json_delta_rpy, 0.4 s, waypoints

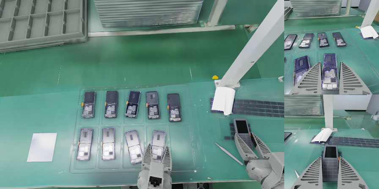R 515 -266 29, 81 5 -58, 6 -100 0, 51. L 454 67 50, 75 -9 -65, -11 -99 1, 56. Camera 383 89 732, 39 7 -92, 5 -100 -5

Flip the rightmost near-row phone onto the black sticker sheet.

{"right": {"position": {"x": 0.0, "y": 0.6, "z": 0.1}, "rotation": {"roll": 0.1, "pitch": -0.2, "yaw": 0.2}, "grip": 0.34}, "left": {"position": {"x": 7.6, "y": 0.0, "z": -6.6}, "rotation": {"roll": 0.2, "pitch": 0.3, "yaw": -0.1}, "grip": 0.46}}
